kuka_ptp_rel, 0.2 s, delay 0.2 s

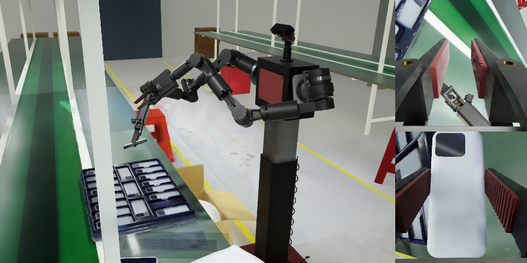R joints -67 62 105 -83 64 75 33, 691 -235 110, 44 52 -73, -17 -75 -64, 54. L joints 4 103 -70 -59 -12 82 -99, 685 -75 367, 66 -42 -63, 30 -61 73, 23. Camera 1025 1675 871, -32 -88 -34, -94 34 0

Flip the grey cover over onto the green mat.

R: PTP_REL {A1 -2.38, A2 -7.05, A3 -7.08, A4 -6.52, A5 -6.29, A6 -1.32, A7 4.14}
R: GRIP(47.5)
L: GRIP(23.8)
